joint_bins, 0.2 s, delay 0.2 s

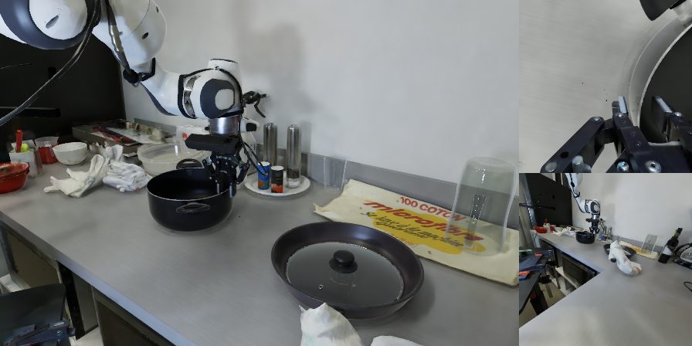R joints 16 39 17 -91 -14 128 -7, 598 347 100, -2 -1 -100, -70 71 1, 33. Camera 329 -525 499, 36 86 -35, 92 -39 0

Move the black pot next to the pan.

128 128 128 128 128 128 128 88
